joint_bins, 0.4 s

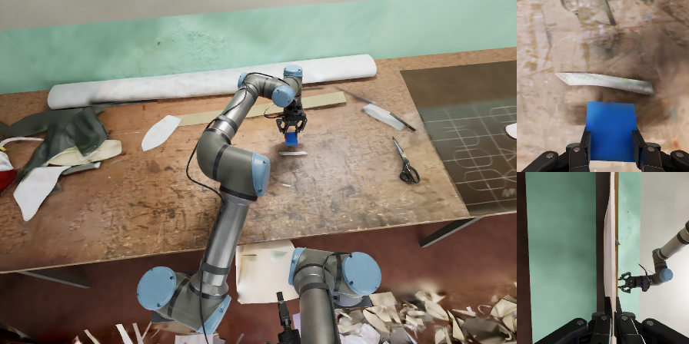R joints 77 -136 -131 -93 71 90, -22 -68 -31, 99 14 2, -2 0 100, 4. L joints -115 -150 -36 -98 82 154, 643 -186 52, -30 -1 -95, -3 100 0, 44. Camera -128 -5 1039, 51 -1 -86, -6 -100 -2

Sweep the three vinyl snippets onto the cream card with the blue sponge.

128 128 128 128 128 128 0 127 128 126 131 128 129 10
